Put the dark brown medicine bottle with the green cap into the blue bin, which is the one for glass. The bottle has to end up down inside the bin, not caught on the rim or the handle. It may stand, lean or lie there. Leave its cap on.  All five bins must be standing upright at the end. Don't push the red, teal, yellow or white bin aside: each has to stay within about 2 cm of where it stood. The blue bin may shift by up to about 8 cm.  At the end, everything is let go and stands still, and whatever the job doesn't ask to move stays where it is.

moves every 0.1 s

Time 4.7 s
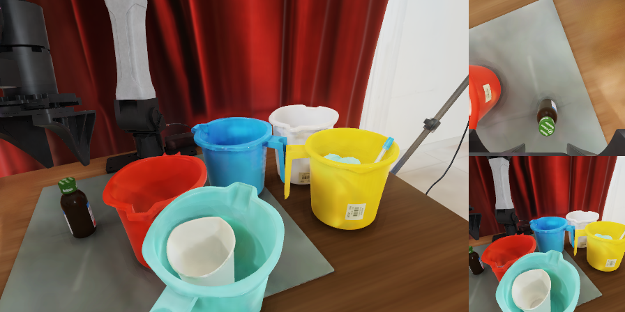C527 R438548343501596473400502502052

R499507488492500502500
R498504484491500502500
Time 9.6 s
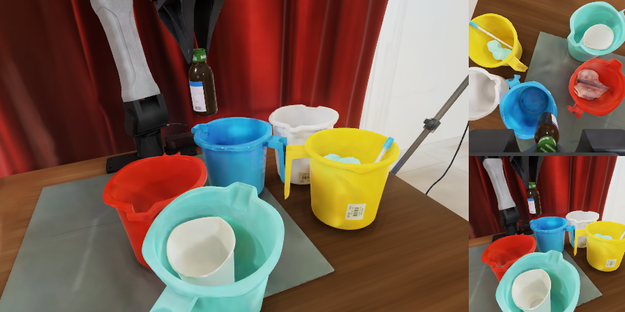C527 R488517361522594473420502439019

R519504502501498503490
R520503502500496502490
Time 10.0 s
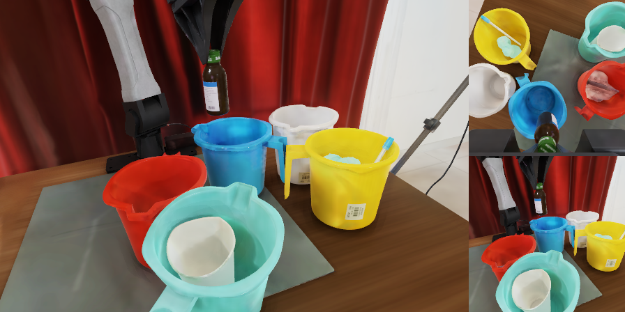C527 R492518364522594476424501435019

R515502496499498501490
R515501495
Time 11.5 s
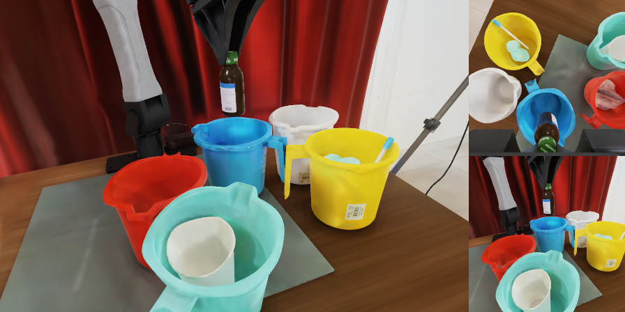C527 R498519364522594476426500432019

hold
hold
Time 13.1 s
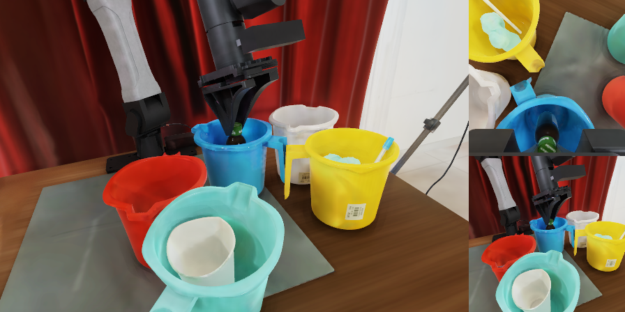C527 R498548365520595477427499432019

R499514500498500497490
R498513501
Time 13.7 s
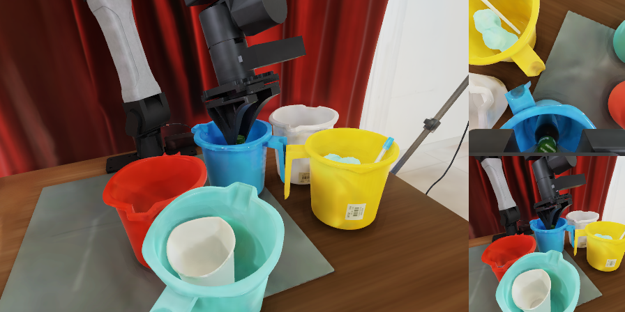C527 R499553364522595476427500432019

R495508503
R495505504
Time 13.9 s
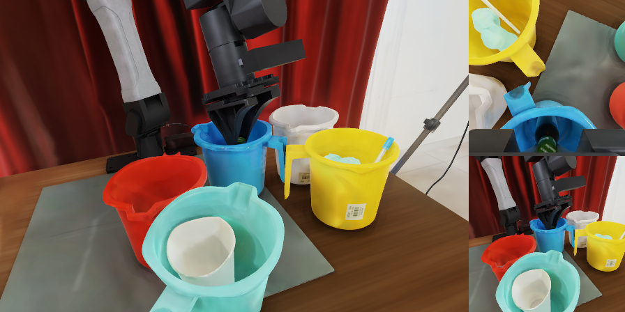C527 R499554364522594476427500432019

R495503504
R494503504
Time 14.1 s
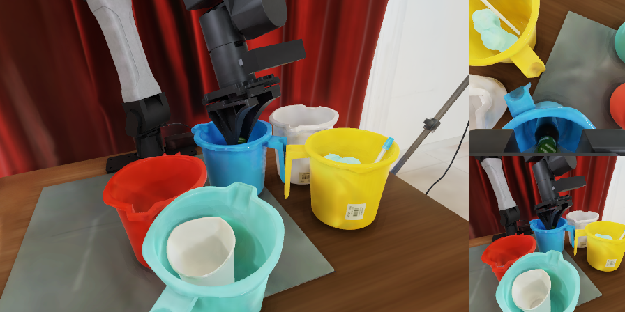C527 R500554364523594476427500432019

R494503504
R494503505
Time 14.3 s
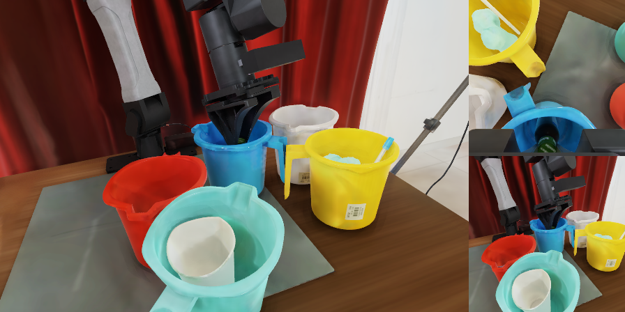C527 R499555364523594475427500432019

R494502504
R496501502
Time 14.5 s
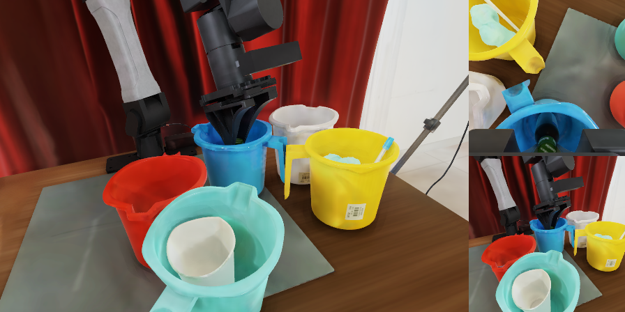C527 R498555365523594475427500432019

R498500501
hold
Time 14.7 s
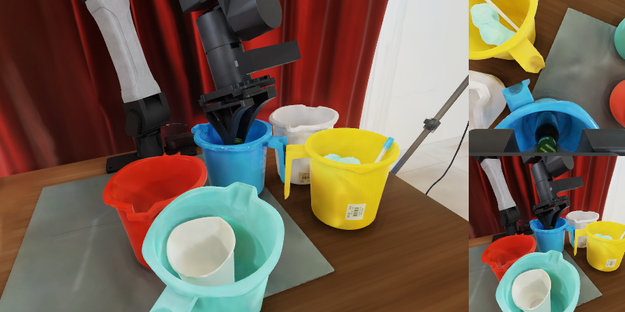C527 R498555365523594475427500432019

R499501501501500500521
R499501501501500500521
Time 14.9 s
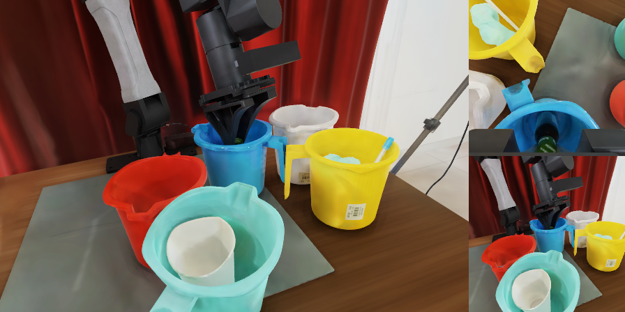C527 R498555365523594475427500432028

R500501501501500500520
hold
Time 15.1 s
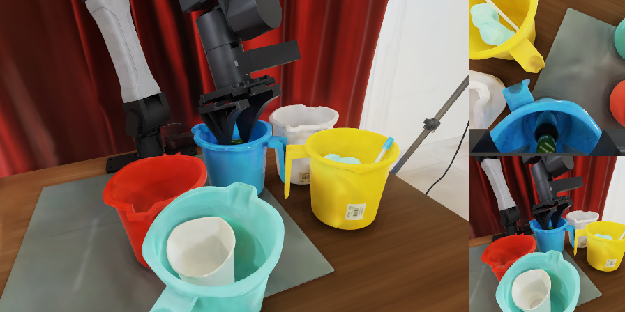C527 R498555365523594475427500432040

hold
hold
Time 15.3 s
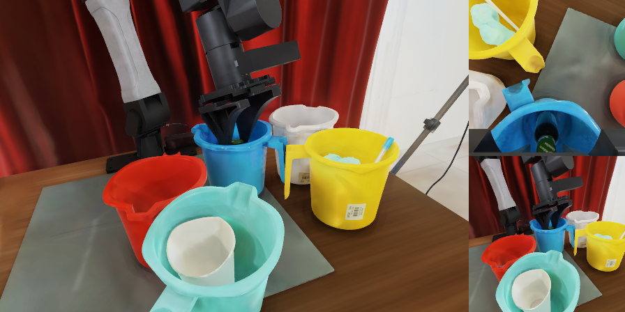C527 R498555365523594475427500432039

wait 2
R500492501
R500484501
R499468500
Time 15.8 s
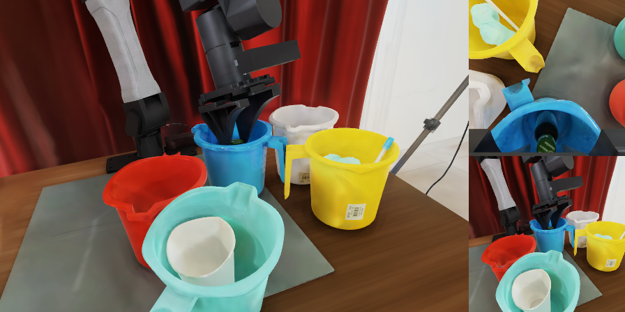C527 R498554365523594475427500432039

R500453500
R499444501
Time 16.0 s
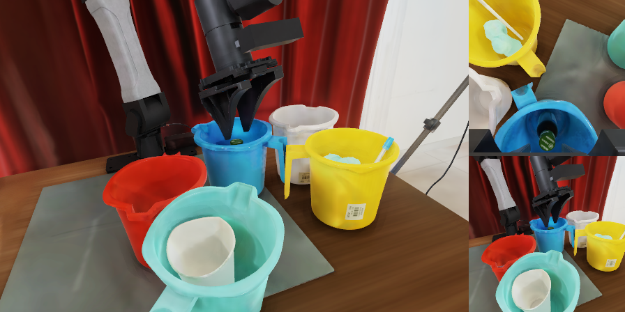C527 R500546364525593474427501432039

R495445504
R490459507503500505500
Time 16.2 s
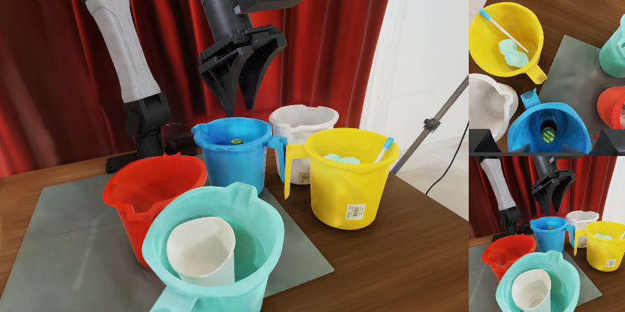C527 R501536363528591471427501432039

R488472509505500507500
R488489509506500508500
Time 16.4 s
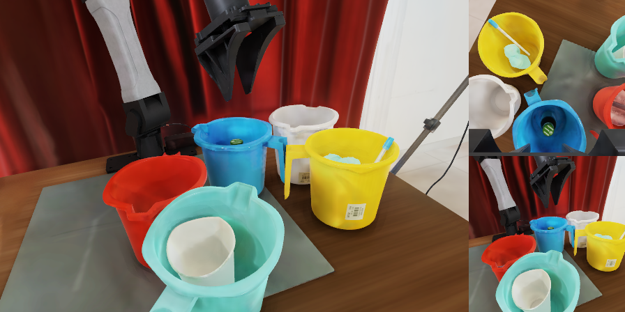C527 R501531363528592471427501432039

R489498508506500508500
R492502506505500506500
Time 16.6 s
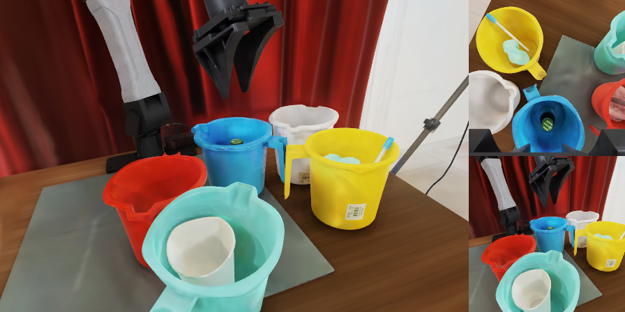C527 R499531364526593473427501432039

R494500505504500505500
R496500503503500504500
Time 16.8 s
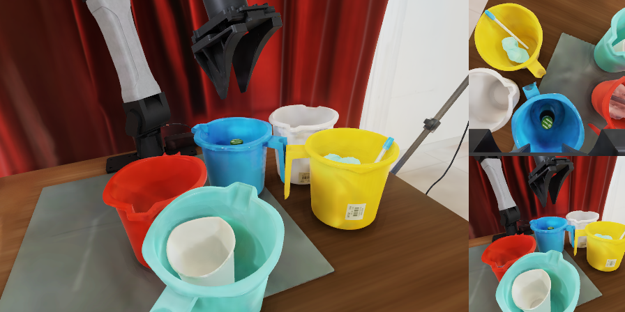C527 R499531365525593474427501432039

R497500503502500504500
R498499502502500503500
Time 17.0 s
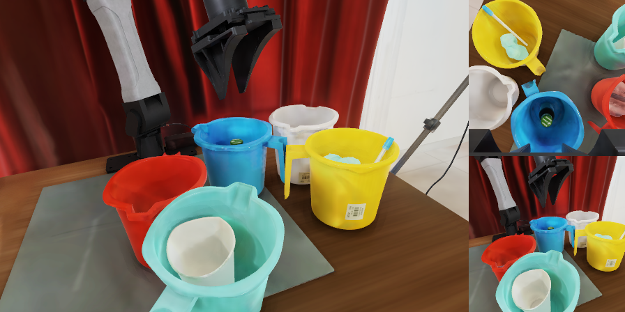C527 R499532365524594475427500432039

R499498501
hold
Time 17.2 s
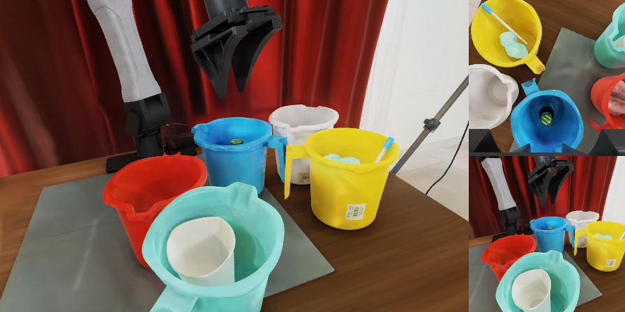C527 R498531365522594476427500432039

hold
hold
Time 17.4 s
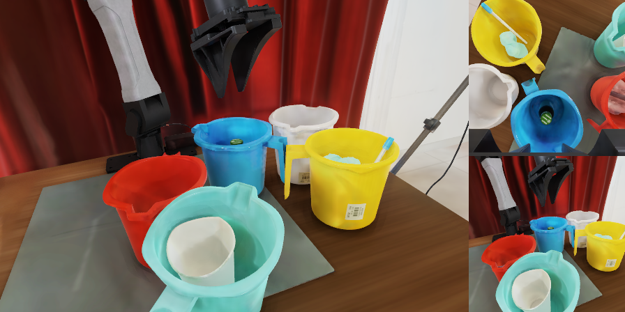C527 R498531365522594476427500432039

hold
hold
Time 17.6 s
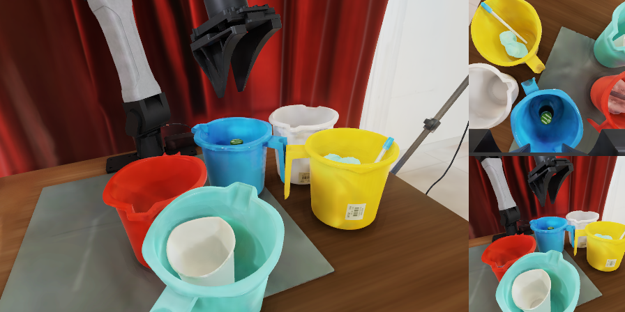C527 R498531365522595476427500432039

hold
hold
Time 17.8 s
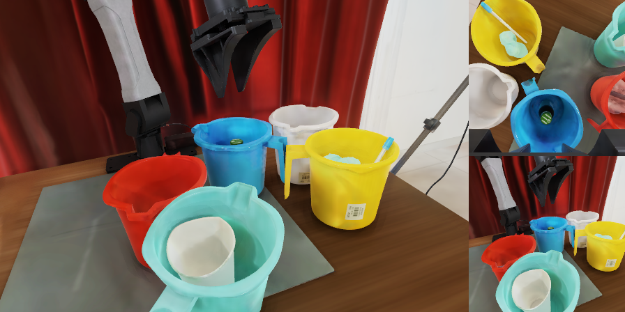C527 R498531365522595476427500432039

hold
hold
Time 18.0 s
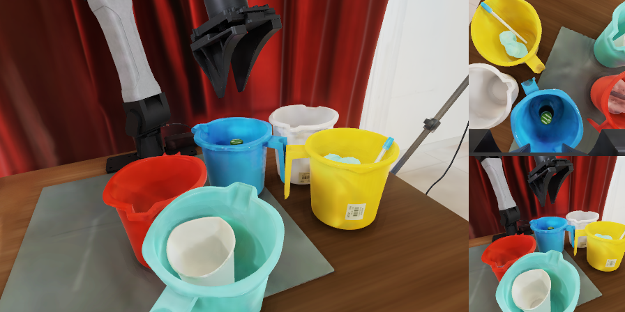C527 R498531365522595476427500432039

hold
hold
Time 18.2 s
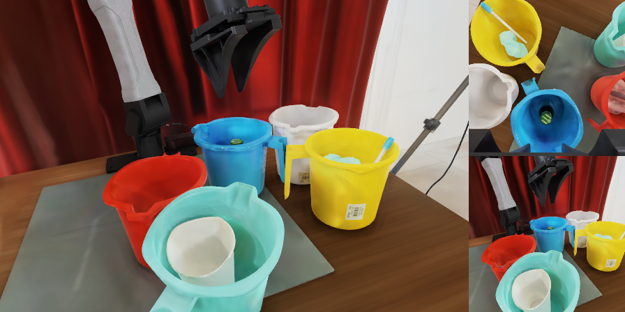C527 R498531365522595476427500432039

hold
hold
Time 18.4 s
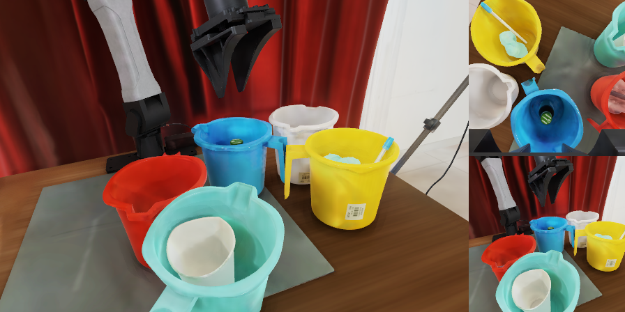C527 R498531365522595476427500432039

hold
hold
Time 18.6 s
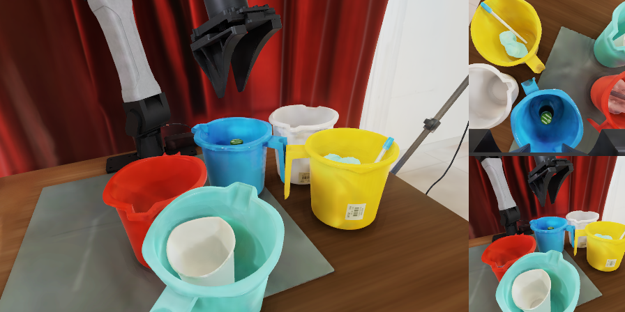C527 R498531365522595476427500432039

done
